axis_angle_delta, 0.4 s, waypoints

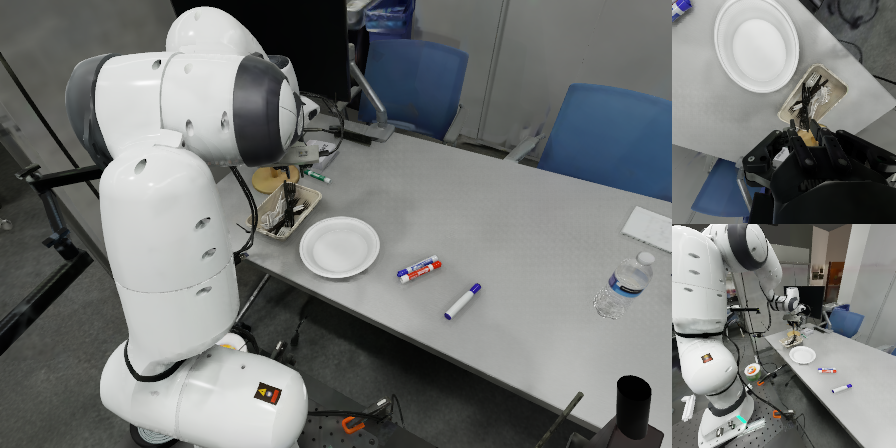R 580 292 210, 19 14 -97, -54 84 2, 33. Camera -69 -267 866, 58 40 -71, 50 -86 -8

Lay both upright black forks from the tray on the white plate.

position: 3.4 7.8 -11.6; rotation: -0.20 -0.30 0.93 2.9; gripper: 3.4
